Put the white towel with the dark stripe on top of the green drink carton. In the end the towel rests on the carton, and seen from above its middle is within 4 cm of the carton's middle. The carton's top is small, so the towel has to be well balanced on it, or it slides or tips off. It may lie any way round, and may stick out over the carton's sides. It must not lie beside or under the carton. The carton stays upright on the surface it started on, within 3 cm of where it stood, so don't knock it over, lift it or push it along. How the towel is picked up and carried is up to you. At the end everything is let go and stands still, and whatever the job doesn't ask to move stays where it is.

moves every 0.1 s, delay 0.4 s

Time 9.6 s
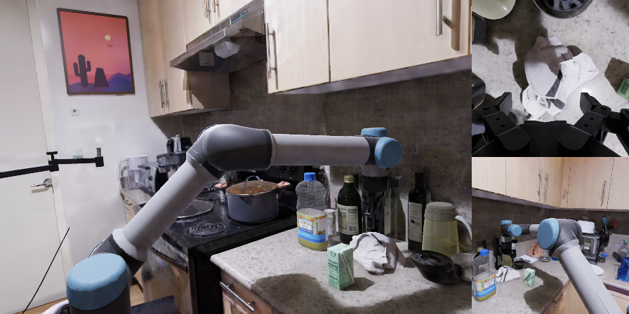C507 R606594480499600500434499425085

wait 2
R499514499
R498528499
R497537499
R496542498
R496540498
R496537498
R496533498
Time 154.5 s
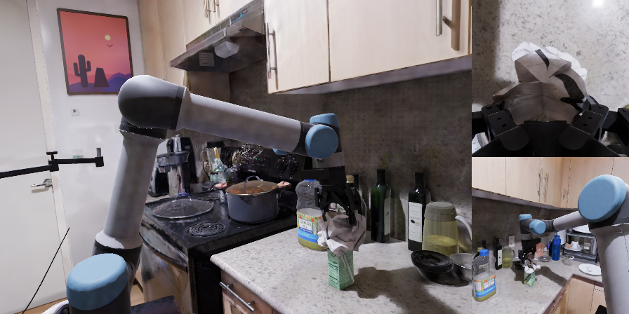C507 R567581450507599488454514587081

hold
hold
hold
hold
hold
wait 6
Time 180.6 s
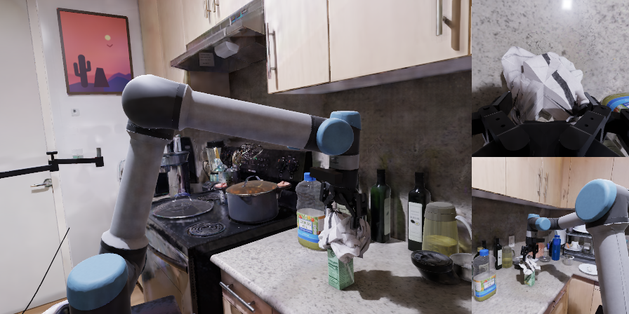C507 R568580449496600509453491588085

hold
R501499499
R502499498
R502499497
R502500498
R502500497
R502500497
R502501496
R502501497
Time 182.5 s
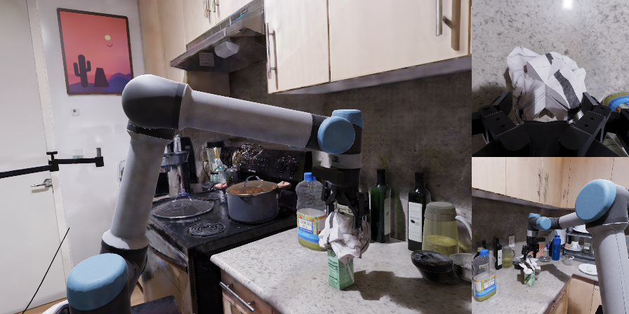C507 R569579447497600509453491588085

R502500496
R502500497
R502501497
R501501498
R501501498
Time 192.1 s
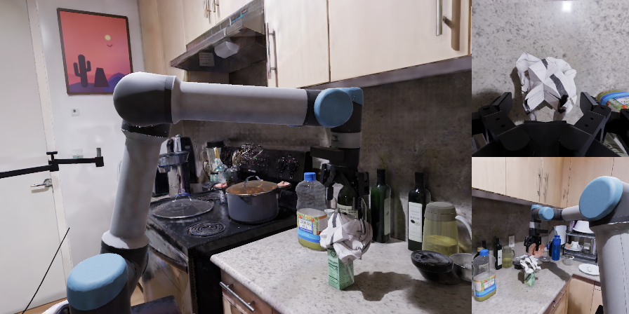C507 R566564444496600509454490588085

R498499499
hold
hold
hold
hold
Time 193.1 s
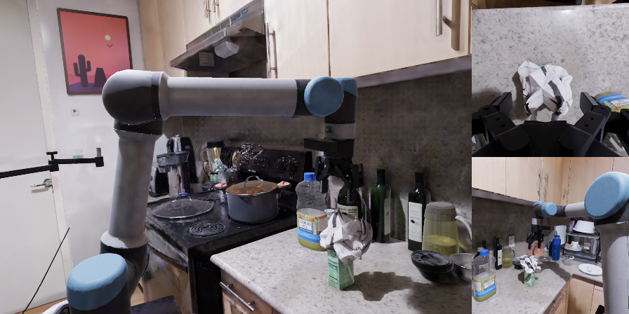C507 R563560442496600509453491588085

hold
hold
hold
hold
hold
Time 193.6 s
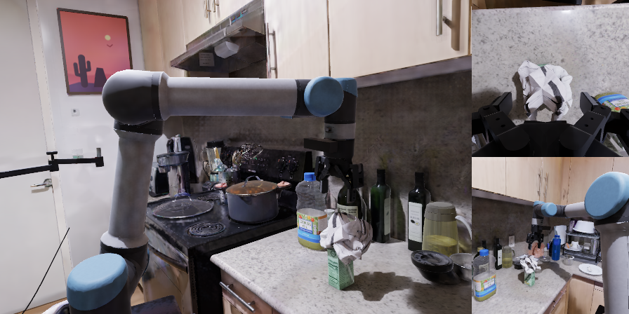C507 R563560442496600509453491588085

done
